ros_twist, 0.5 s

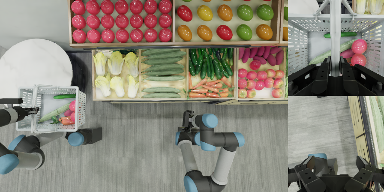R 147 -323 489, -3 26 -96, 98 -16 -8, 85. L 221 555 730, 24 -6 -97, -1 -100 6, 17. Camera 162 -51 1651, 14 0 -99, 0 -100 0

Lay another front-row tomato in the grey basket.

right_twist: {linear: {x: 0.000, y: 0.000, z: 0.000}, angular: {x: 0.00, y: 0.00, z: 0.00}}
right_gripper: {position: 0.085}
left_twist: {linear: {x: 0.200, y: -0.015, z: -0.060}, angular: {x: 0.01, y: 0.02, z: 0.35}}
left_gripper: {position: 0.000}
